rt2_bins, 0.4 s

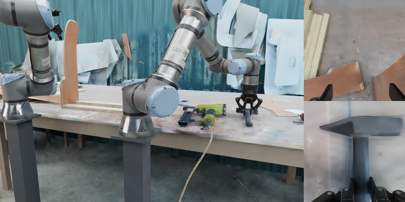R 470 -806 20, 10 0 -100, 1 -100 0, 27. L 374 408 438, 50 0 -86, -1 -100 -1, 88. Camera -825 -745 328, 91 35 -20, 36 -93 0

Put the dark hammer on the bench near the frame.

0 124 141 184 129 128 123 255 128 128 128 128 128 128 0
